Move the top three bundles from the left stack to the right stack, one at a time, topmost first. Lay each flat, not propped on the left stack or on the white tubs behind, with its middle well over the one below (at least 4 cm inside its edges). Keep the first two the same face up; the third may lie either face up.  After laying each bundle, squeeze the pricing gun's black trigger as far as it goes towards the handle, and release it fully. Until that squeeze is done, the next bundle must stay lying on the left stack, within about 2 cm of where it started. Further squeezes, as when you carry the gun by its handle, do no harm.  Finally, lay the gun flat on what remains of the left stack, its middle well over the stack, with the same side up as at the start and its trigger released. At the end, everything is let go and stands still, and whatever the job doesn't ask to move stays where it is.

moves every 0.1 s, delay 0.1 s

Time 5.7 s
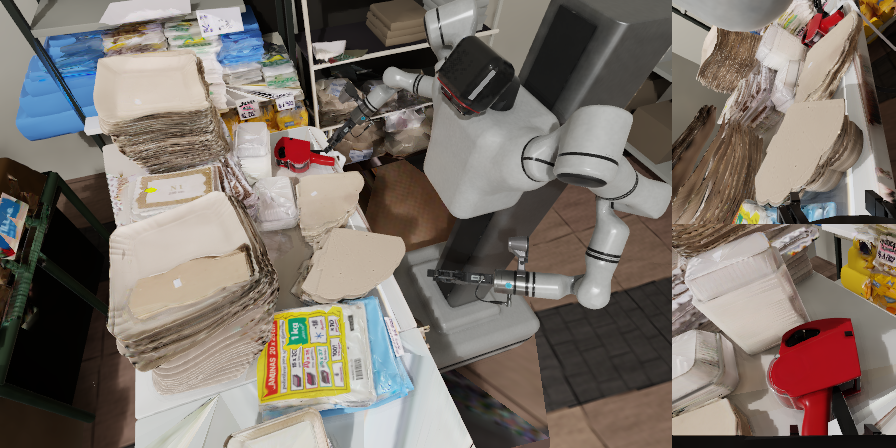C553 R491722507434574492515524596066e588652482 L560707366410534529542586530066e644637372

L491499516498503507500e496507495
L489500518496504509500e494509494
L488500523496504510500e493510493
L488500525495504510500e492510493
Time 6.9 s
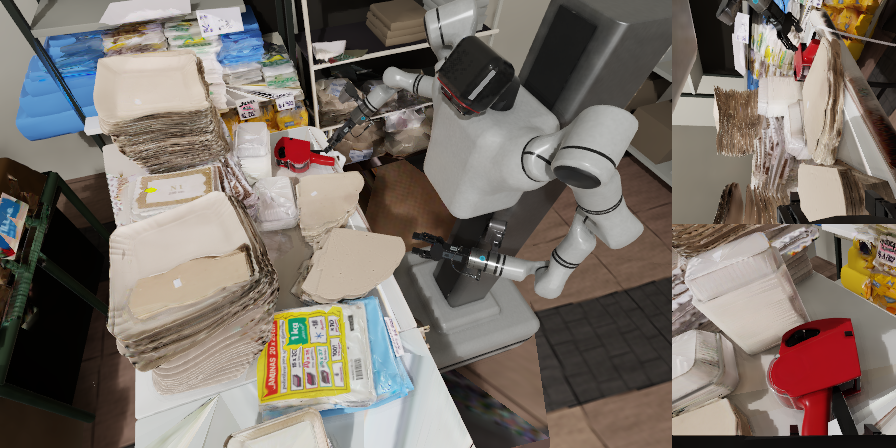C553 R491722507434574492515524596066e588652482 L553710393409513539513599498066e635647366

L500502507498501502500e496503498
L499500503e499501499
hold
hold
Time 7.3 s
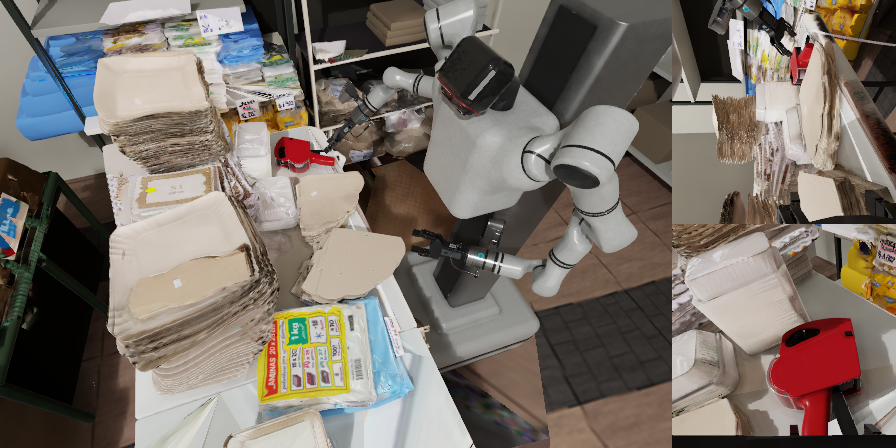C553 R491722507434574492515524596066e588652482 L553711396409512540511599495066e634648365

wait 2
L491499505e500500503
L474498511e497501508
L469498511e495502510
L483499506e497501506
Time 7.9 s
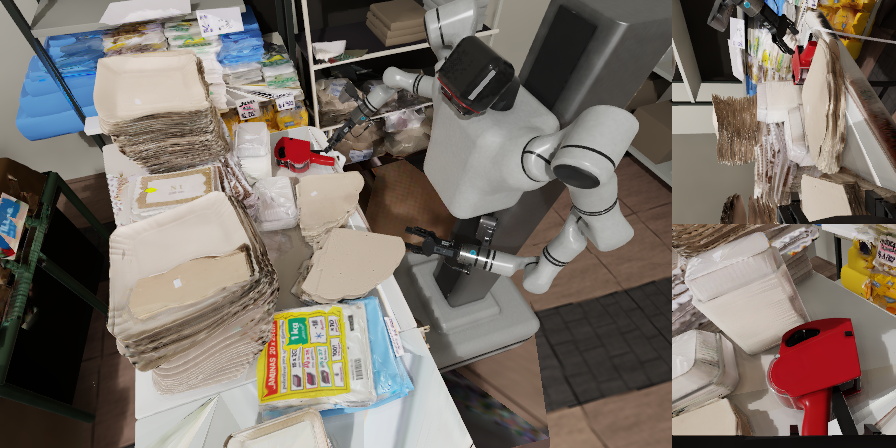C553 R491722507434574492515524596066e588652482 L546710398409512540511599495066e633648366

L496500502
hold
hold
hold
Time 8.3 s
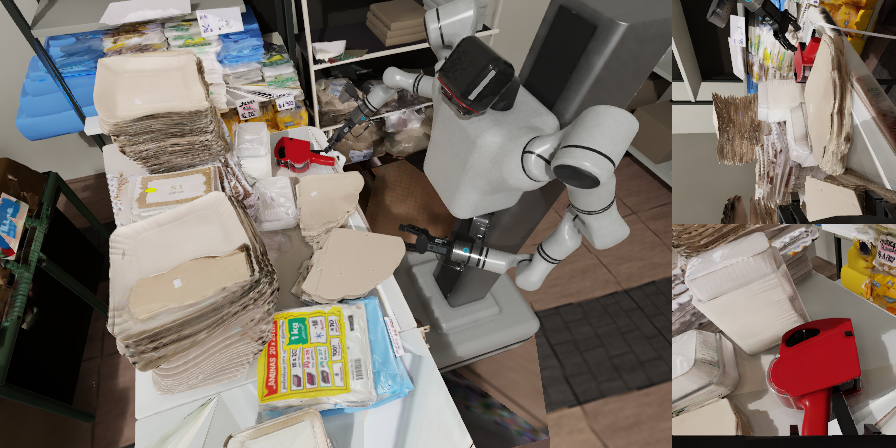C553 R491722507434574492515524596066e588652482 L544710399409511540510599495066e632649368

L501501500500500499460
L501500500500500499460
L501500500500500500460
L500500500500500500467e501501492
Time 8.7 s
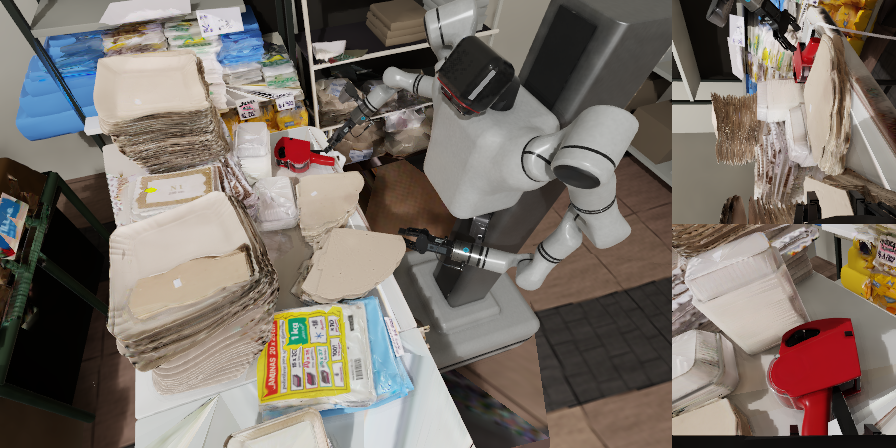C553 R491722507434574492515524596066e588652482 L544710399409512540511599495033e633648368

L499499499500500500478e502500490
L500501498500500500495
L500501500
hold
